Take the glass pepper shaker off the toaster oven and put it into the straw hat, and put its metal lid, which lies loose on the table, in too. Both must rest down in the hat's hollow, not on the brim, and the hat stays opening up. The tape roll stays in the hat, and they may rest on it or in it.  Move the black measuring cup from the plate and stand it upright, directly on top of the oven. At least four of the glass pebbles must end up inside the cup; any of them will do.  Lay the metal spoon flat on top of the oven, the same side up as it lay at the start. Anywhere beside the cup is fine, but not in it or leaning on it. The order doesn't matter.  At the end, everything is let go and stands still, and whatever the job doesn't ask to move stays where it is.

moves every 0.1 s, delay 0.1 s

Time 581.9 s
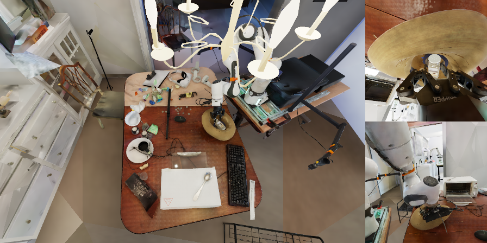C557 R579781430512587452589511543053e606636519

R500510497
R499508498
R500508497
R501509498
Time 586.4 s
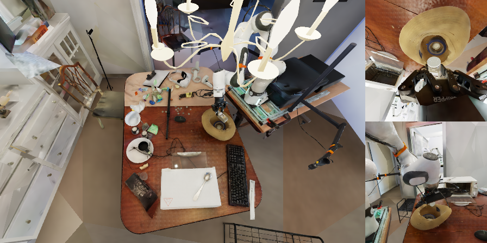C557 R577754429512587451589512544044e629625528

R502499503
R501500502
hold
hold
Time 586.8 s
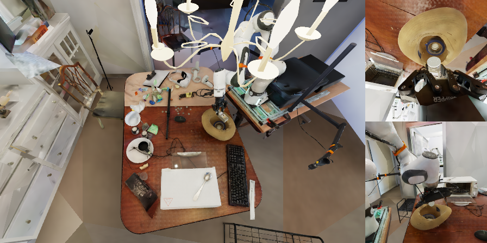C557 R578753430512587453589511543044e630623526

hold
R499499499
R499499499
R499499499
R499499499
R499499499
R499499499
R488497495498504500490
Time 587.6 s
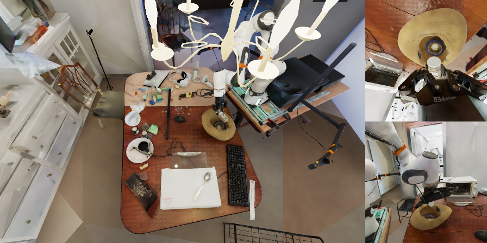C557 R578754430512588453589511544044e630623526

R477495492496507500490
R463493488495512500490
R454493484494515500490
R456494483495514499490
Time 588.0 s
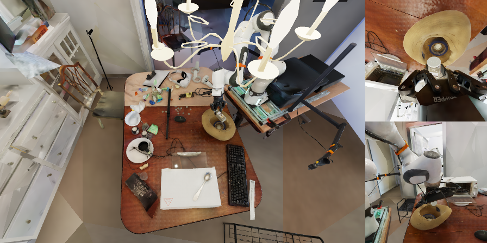C557 R572752430509586450592512538044e629624526

R455496482495515499490
R453497481494516499490
R456499483495515499490
R455501483495516499490
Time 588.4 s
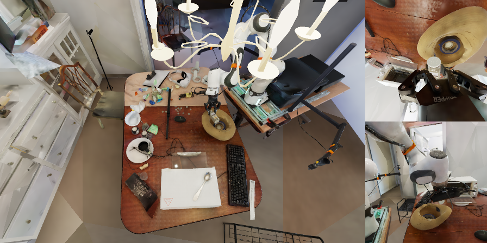C557 R559750426501584445596514524044e623626525

R453503483494517498490
R456504484495516498490
R455506484495516498490
R453508483494516499490
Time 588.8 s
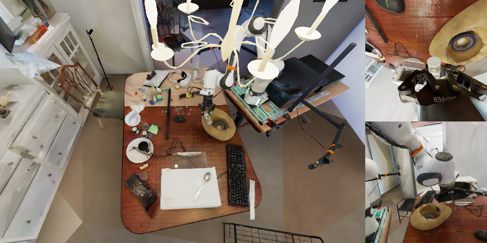C557 R546750423493581441598515509044e616630524

R456508484495515499490
R455511484495515499490
R453513484495516498490
R456513485495515498490
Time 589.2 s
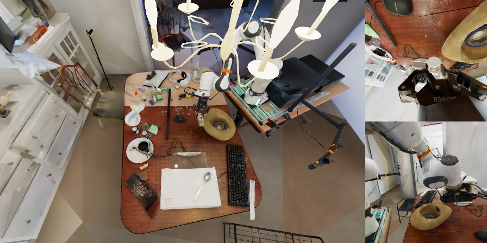C557 R532752419484577439599515493044e608636520

R455514485495516499490
R454515485494517499490
R457515486495515499490
R456516485495516498490
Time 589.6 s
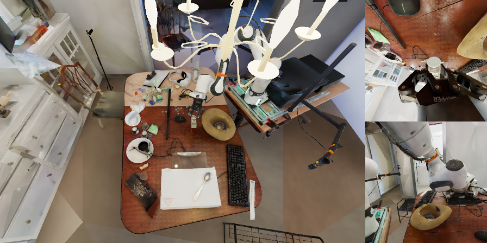C557 R520755417475574438597514478044e601642517

R453517485495516498490
R456516486495515499490
R455517485495516499490
R454517485495516499490
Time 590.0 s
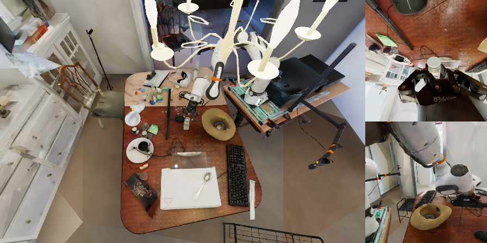C557 R509758414468572438593512466044e596647513

R457517486495515499490
R455517485495515499490
R453518485495516499490
R456517486495515499490
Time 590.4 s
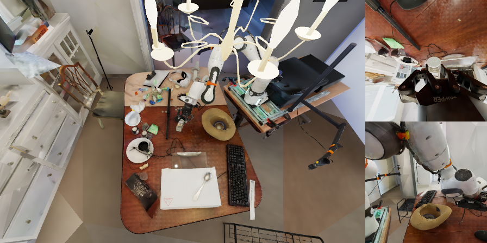C557 R497761412460569440587510453044e590655507

R455518485495516499490
R453518485495517499490
R456517486496515500490
R455518485496516500490
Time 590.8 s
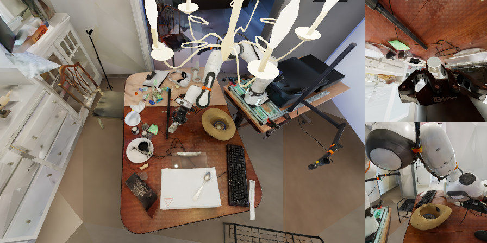C557 R484764409451566443580506440044e585662500

R453519485496516500490
R457518486496515500490
R456521485496515500490
R455524484495516500490
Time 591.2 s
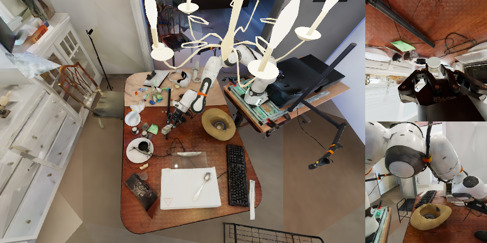C557 R472768406444564447571503429044e582670491

R464521487497513501490
R467524485498509501490
R470526485499505501490
R475522488500503501490
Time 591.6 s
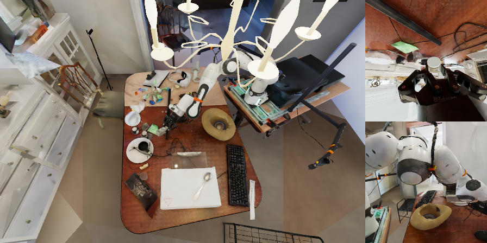C557 R463773403439562451563500422044e581679481

R478523489
R482521489
R485520488
R488517488
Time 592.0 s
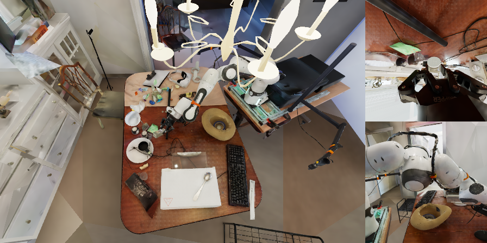C557 R457778402438562452561500421044e581687475

R490516488
R492514488
R493513489
R494513489
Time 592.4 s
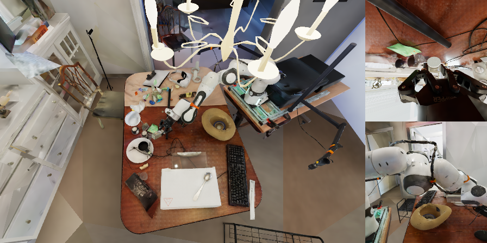C557 R454782401438561452561500421044e582693471

R495513489
R496512490
R498510490
R499508491
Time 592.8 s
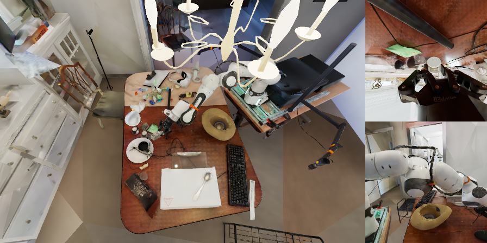C557 R452784400437561452561500421044e583697469

R501506492
R502505492
R502505492
R503505492
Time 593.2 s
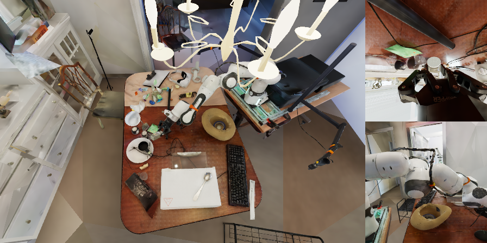C557 R451784400437561452561500420044e583698468

R502505492
R502504494
R501502498
hold
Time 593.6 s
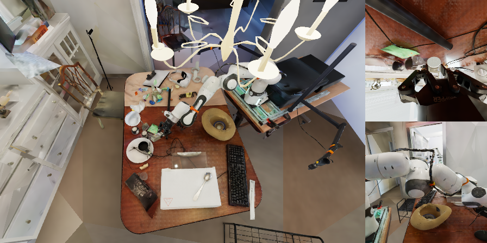C557 R452785397438562452561500421044e584699466

R499500503
R499500503
hold
hold
